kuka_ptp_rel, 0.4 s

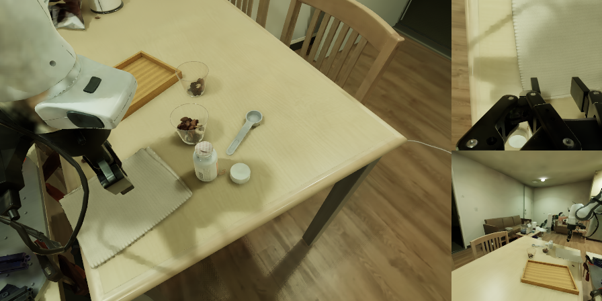R joints -7 -24 -23 -167 -10 148 -24, 317 -145 134, 7 2 -100, -10 99 1, 40. Camera 354 -435 502, 30 53 -79, 86 -50 -1

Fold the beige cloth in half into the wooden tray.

PTP_REL {A1 2.90, A2 11.95, A3 -2.90, A4 2.01, A5 8.00, A6 7.53, A7 -9.21}
GRIP(39.7)
